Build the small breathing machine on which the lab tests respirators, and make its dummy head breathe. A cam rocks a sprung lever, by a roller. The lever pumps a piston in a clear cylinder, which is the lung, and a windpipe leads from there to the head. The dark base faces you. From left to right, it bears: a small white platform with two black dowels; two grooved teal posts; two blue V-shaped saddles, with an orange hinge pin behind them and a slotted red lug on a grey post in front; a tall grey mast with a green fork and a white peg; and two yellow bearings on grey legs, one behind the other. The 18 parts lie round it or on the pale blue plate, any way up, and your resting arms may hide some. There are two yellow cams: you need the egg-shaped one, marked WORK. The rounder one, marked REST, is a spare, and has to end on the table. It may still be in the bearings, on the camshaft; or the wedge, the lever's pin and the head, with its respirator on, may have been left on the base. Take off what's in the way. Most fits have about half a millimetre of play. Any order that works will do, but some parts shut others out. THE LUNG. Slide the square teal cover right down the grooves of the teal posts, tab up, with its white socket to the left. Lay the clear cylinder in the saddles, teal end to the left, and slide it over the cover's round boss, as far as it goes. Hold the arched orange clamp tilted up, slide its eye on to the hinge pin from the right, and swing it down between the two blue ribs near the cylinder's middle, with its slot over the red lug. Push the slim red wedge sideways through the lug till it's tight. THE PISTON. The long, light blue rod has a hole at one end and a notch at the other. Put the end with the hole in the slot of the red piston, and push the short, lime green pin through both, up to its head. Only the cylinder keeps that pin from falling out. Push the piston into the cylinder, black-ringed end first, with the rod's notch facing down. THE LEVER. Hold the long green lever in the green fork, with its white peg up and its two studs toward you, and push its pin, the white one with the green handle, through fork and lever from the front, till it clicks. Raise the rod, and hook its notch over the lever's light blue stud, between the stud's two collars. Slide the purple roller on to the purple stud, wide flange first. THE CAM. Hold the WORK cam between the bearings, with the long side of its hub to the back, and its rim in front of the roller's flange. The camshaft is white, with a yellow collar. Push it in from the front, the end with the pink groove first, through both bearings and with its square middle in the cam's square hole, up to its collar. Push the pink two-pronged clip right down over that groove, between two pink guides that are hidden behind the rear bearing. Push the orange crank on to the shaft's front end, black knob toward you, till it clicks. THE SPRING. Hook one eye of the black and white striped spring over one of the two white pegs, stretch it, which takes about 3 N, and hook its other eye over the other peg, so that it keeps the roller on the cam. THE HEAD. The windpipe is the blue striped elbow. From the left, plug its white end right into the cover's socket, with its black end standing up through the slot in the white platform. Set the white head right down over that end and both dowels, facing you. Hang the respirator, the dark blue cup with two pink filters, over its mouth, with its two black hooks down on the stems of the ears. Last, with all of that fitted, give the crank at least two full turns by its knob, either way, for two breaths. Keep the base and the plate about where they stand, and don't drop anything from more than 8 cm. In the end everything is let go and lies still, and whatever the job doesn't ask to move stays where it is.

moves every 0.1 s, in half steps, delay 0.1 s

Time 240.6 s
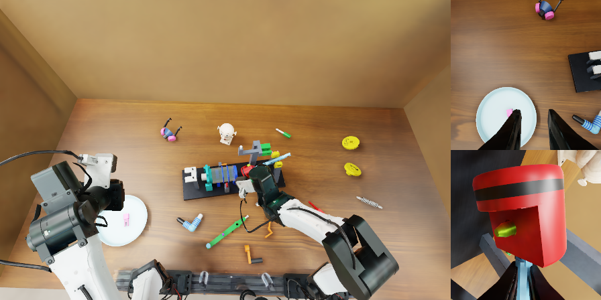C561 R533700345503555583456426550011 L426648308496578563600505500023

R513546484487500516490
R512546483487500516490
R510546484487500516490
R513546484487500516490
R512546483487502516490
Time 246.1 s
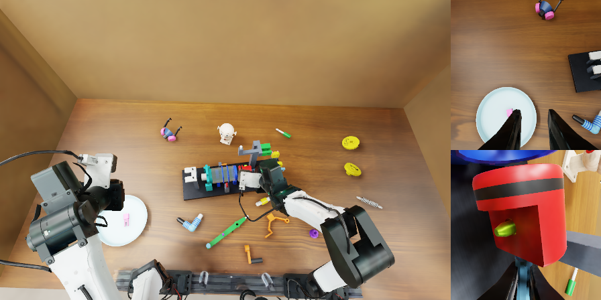C561 R530710345479570568505431572011 L426648308496578563600505500023

hold
hold
R496500501
R493502501
R492502499
R490502500
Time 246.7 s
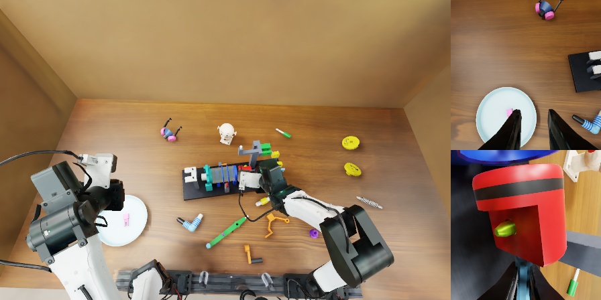C561 R530711345479570568505431573011 L426648308496578563600505500023

R493500501
R496498501
R497496502
R500496503
R500496503
R500496503
R500496503
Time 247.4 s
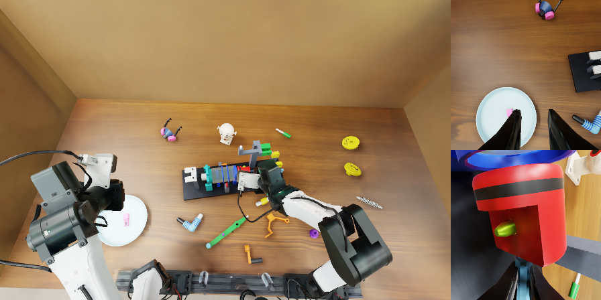C561 R529711345478570568505432573011 L426648308496578563600505500023

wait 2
R513498494
R525498490
R527500489
R526500484
R527496486
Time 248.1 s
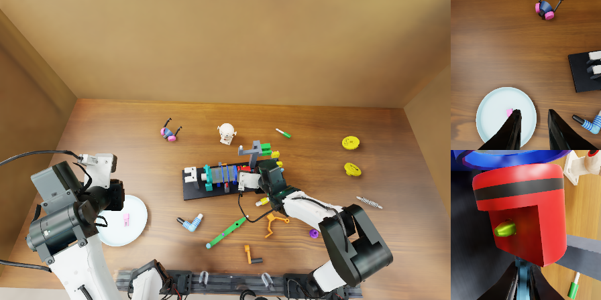C561 R529711345477570568505431572011 L426648308496578563600505500023

R515492490
R508492494
R501494494
R498490501
R495486504503500500490
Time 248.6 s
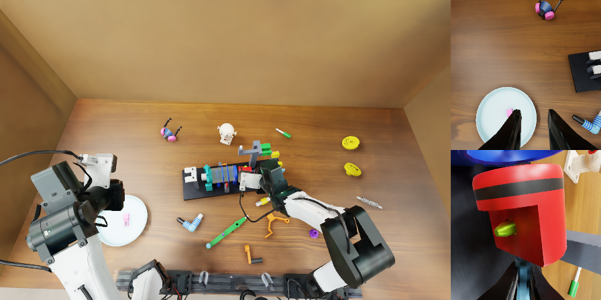C561 R530711344477570567505432573011 L426648308496578563600505500023

R494492505
R494504499499498498490
R497508500
R499508498
R500508497
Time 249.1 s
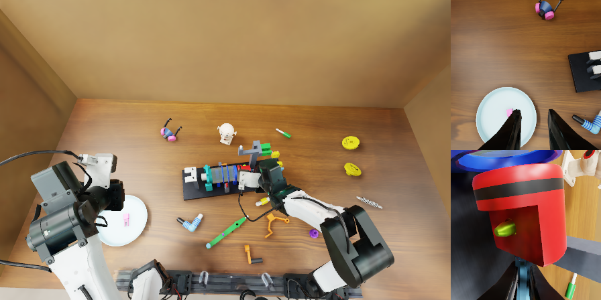C561 R529710345477570568505431572011 L426648308496578563600505500023

R500504497
R500504497
R500504497
R502504499
R502504499
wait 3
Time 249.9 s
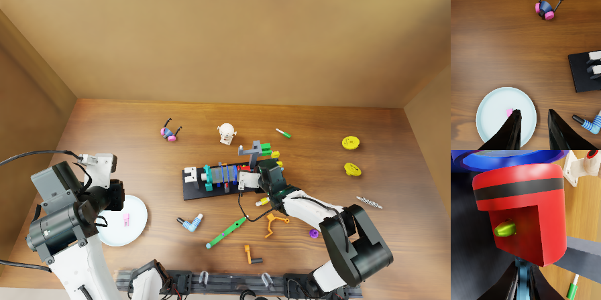C561 R529711345477570567504432573011 L426648308496578563600505500023

hold
R499500498
R496500498
R494500499500502500490
R494498499
R494494499
R496490501501504502490
R497478505505504503490
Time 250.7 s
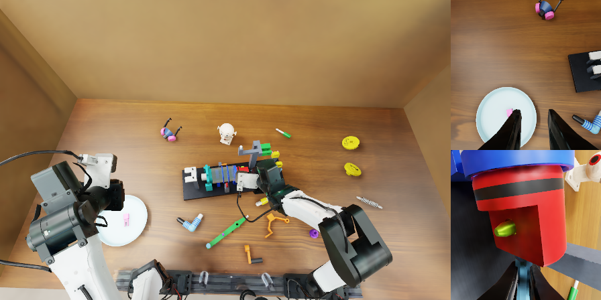C561 R527711344476571567503432573011 L426648308496578563600505500023

R497468505508504507490
R495478504505504503490
R494486502502504503490
R494492502
R497494502
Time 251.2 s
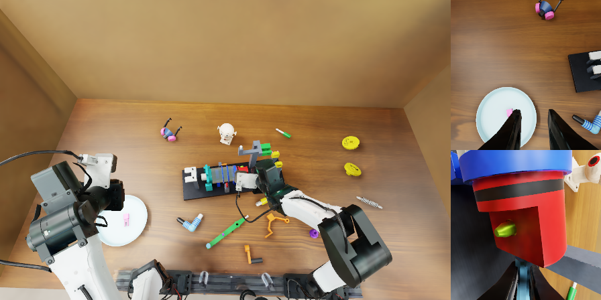C561 R527710344477571567503432573011 L426648308496578563600505500023

R496496501
R493498501500504503490
R490498500
R490496503
R491496502502502503490
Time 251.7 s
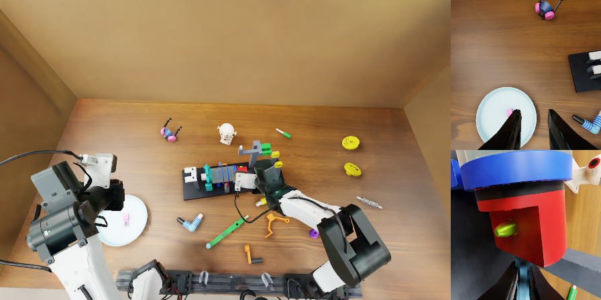C561 R525710344477571567503432573011 L426648308496578563600505500023

R492496503504504505490
R494498502502502503490
R496500501
hold
hold
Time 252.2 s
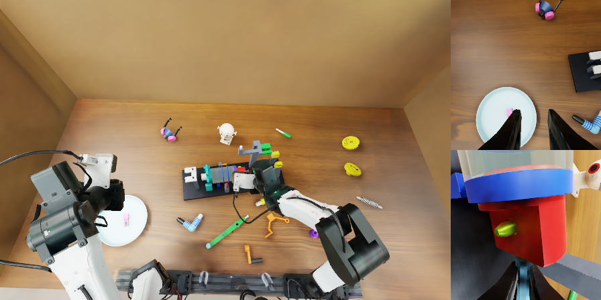C561 R524711344476571567503432573011 L426648308496578563600505500023

hold
hold
hold
hold
hold
hold
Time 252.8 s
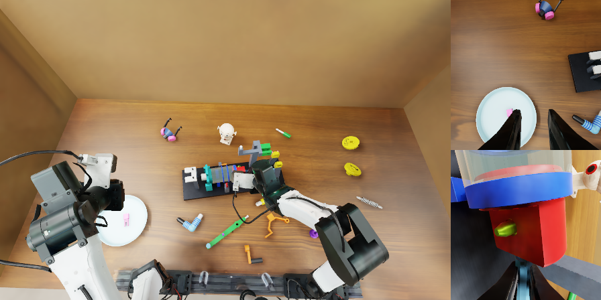C561 R524710344476570568504431572011 L426648308496578563600505500023

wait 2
R499500498
R496500498
R493500498501502502490
R492498499
R489500499
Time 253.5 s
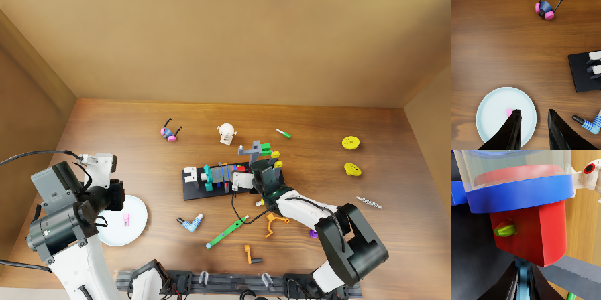C561 R523710345477569569505430572011 L426648308496578563600505500023

R490502497
R489504496
R490502497
R490502497499498498490
R492502499
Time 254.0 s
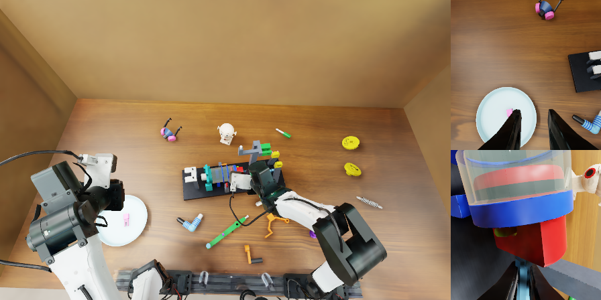C561 R522711344477569568505431572011 L426648308496578563600505500023

R492500499
R493500501
R494498502
R494500502
R494498502
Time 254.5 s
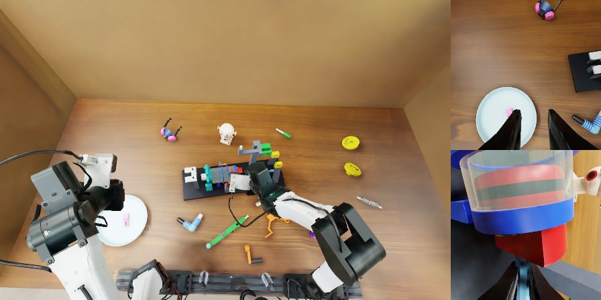C561 R521711343477569568505431572011 L426648308496578563600505500023

R494498502
R495498504
R497498502
hold
hold
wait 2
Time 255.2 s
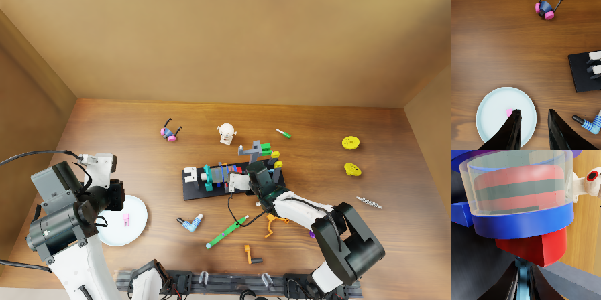C561 R521711344477570568505431572011 L426648308496578563600505500023

R493496501501496494490
R489494499501496492490
R489496499502498493490
R493498501503502498490
R496500501
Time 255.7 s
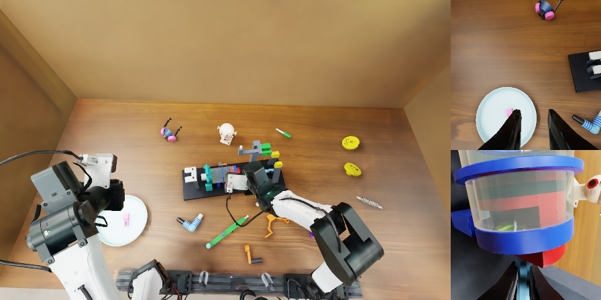C561 R519710343477570567502431573011 L426648308496578563600505500023

R496500501
R494498499500502500490
R493498501500500500490
R501500502500502500490
R508502504502504499490
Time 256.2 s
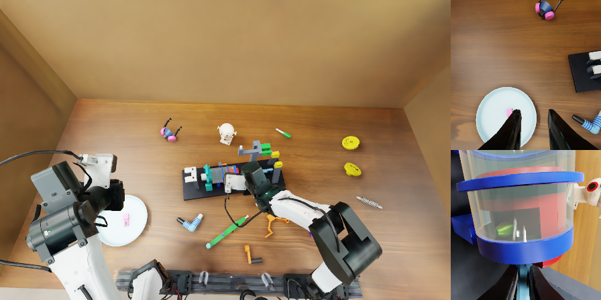C561 R518710343478570567501431572011 L426648308496578563600505500023

R511502504
R511502504
R510500503
R510500503
R510502503
R510500503
R510502503
R508502501
R506502501
R504504499
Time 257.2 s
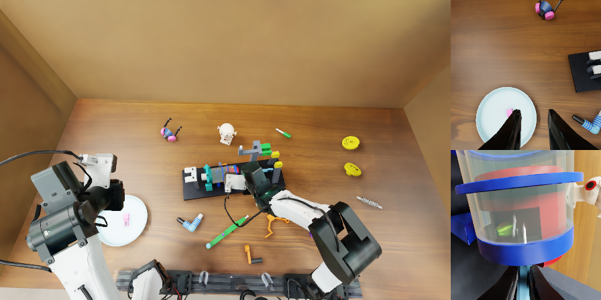C561 R518710344479570568501430572011 L426648308496578563600505500023

R503504498
R503504498
R503504498
R503504498
R503504498
R503504498
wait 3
R492500496498500501490
R484500492498498504490
R478498492497496505490
R482498494498496504490
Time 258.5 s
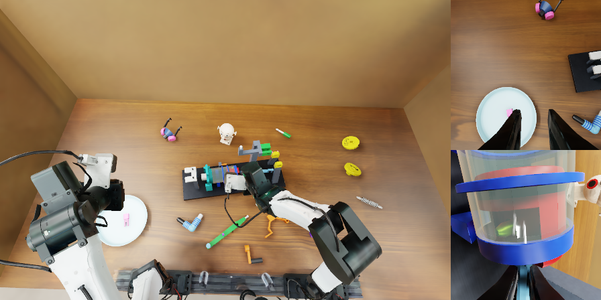C561 R518710343479570568502431572011 L426648308496578563600505500023

R482498496500498503490
R482498496
R479498496
R478498495
R476498496
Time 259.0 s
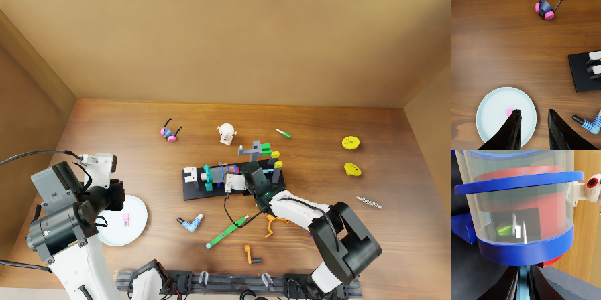C561 R518710343479570568503431572011 L426648308496578563600505500023

R475496497502496499490
R482496499
R488498502500498497490
R490498503
R490498503
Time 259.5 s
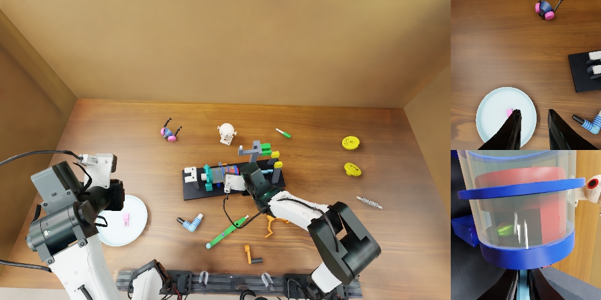C561 R518711343480570568503431572011 L426648308496578563600505500023

R488498502
R488498502
R488498502
R488498502
R487496503
R488496502
R491496502
R494498502
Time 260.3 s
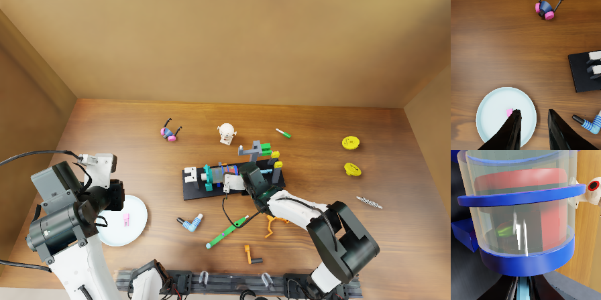C561 R517711343480570568502431572011 L426648308496578563600505500023

R496498501
hold
hold
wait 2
R500498500500500500520
R501498502500500500520
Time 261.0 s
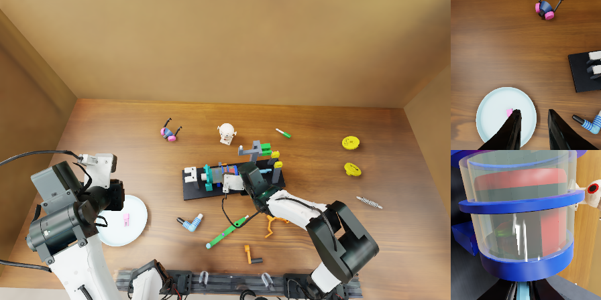C561 R516711343479570568501431572014 L426648308496578563600505500023

R500498500500500500515
R503504498
R503506495
R503506495
R512490473
R519476449498502501500
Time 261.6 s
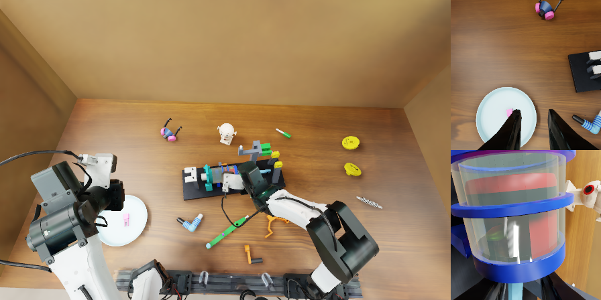C561 R516710343480570568501431572029 L426648308496578563600505500023

R523472433495506507500
R522470434493512513500
R519492437485522520500
R516508436477528526500
R515512442474534528500
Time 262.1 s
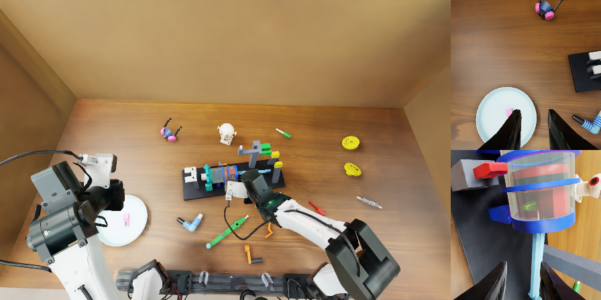C561 R519707332480574565507435576029 L426648308496578563600505500023

R516508446474538531500
R511504453475538533500
R510504454476540534500
R500492464480540536500
R492480473481540538500
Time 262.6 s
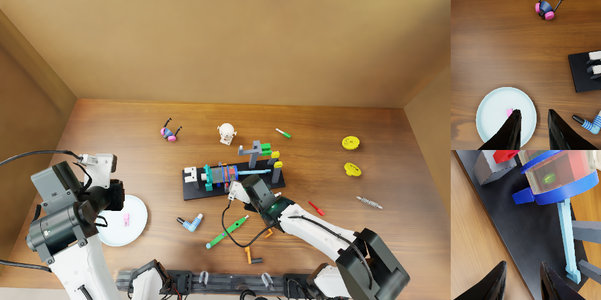C561 R523708324484580557533450580029 L426648308496578563600505500023

R491478476481540538500
R491474479481540538500
R488472479483542536500
R490474477483542536500
R490478477482544535500
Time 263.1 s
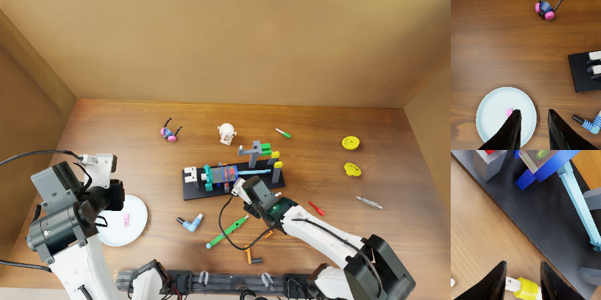C561 R524708318486586549561468573029 L426648308496578563600505500023

R493478478482544535500
R493478478480544533500
R491478476482544532500
R491476479482546532500
R493478478482546529500
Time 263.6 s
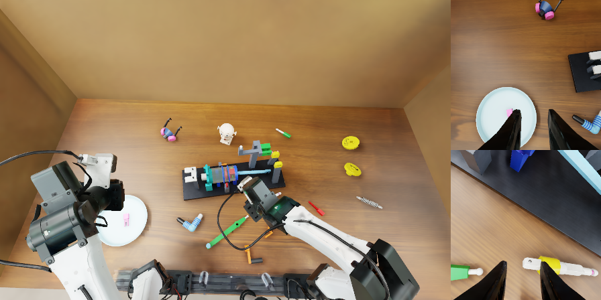C561 R526707313487590541582486556029 L426648308496578563600505500023

R493476478482546529500
R493476478484546528500
R493476478484548528500
R494478477484548525500
R494478477484548525500
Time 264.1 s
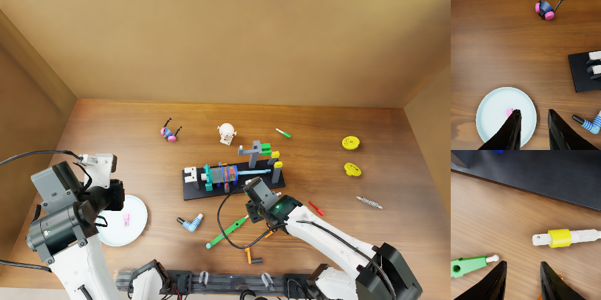C561 R528706308489593534594499534029 L426648308496578563600505500023

R493478475483548524500
R493476475485550522500
R494476477486550521500
R496476475486550521500
R497478474485550520500
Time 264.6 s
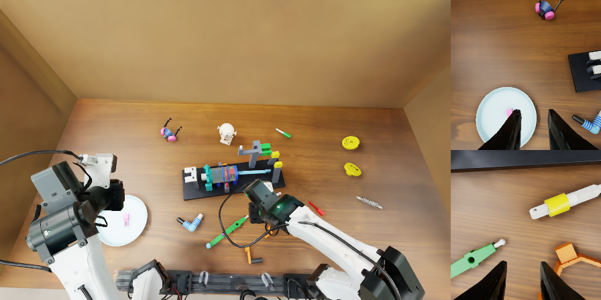C561 R529705303491596526600508504029 L426648308496578563600505500023

R497478474486550518500
R497480474485552517500
R497480474487552516500
R499480473486552514500
R500480472486552514500
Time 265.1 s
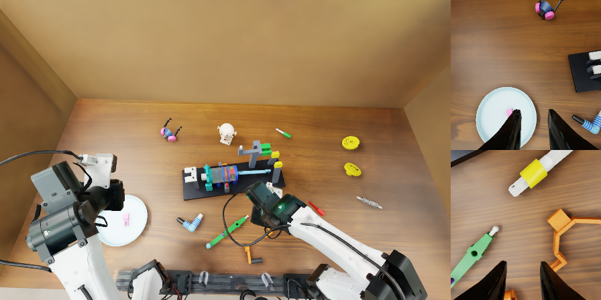C561 R532704296495599516595510470029 L426648308496578563600505500023

R500482472487552513500
R500482472489552512500
R500484472487554510500
R510496464487554506500
R515506458484550502500
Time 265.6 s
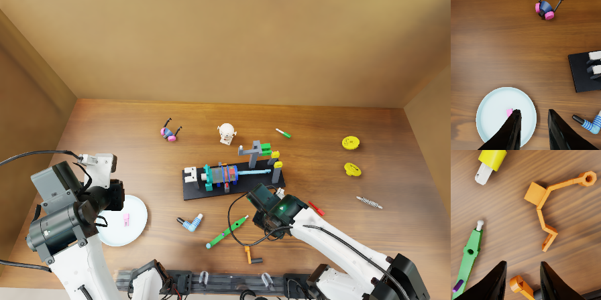C561 R534703291497600510583508445029 L426648308496578563600505500023

R515510460487540503500
R516512459486540501500
R518512458486544498500
R511508468489544499500
R504506479492542499500
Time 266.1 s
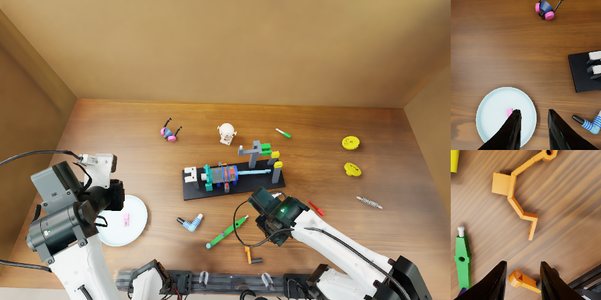C561 R536704286500600503564502423029 L426648308496578563600505500023

R502512486494530502500
R500520487494520502500
R502526486496512501500
R504530486494508499500
R504530486494504499500
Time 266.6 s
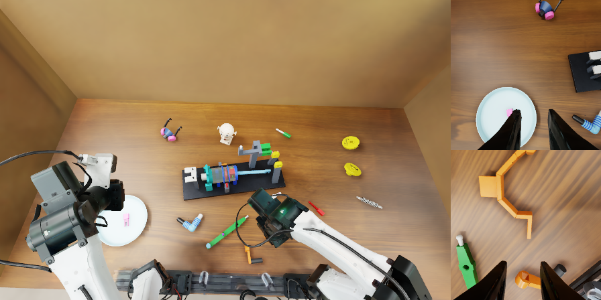C561 R536705286500600503554502416029 L426648308496578563600505500023

R504530486494504499500
R504526486494502499500
R506520485494502499500
R504516486494502499500
R504514486
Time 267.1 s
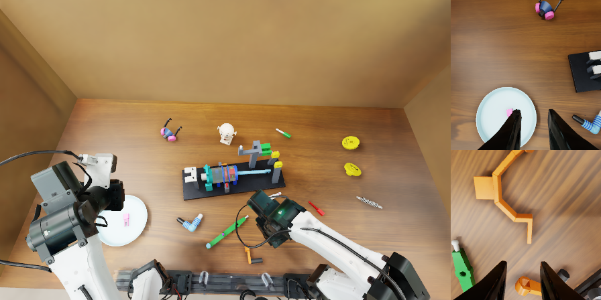C561 R536708286500600503554502416029 L426648308496578563600505500024

R504514486
R504514486
R504510489
R501504494
R500502497
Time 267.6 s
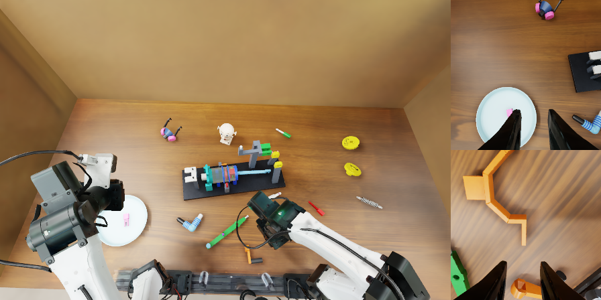C561 R537709284500600501553500415029 L426648308496578563600505500024

hold
hold
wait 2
R502518503502500499500
R503536508505500496500
R507544505502500493500
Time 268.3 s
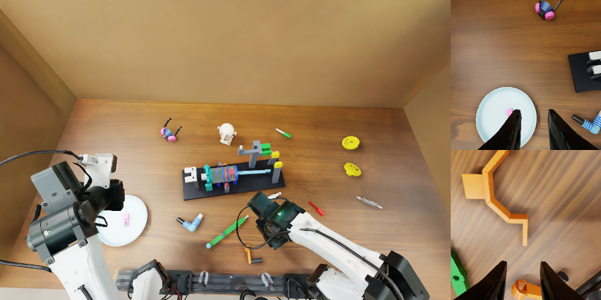C561 R536712285499600501553502415029 L426648308496578563600505500024

R510540503502500493500
R508522504503500495500
R512518506503502495500
R512516511503502495500
R513516510503502495500
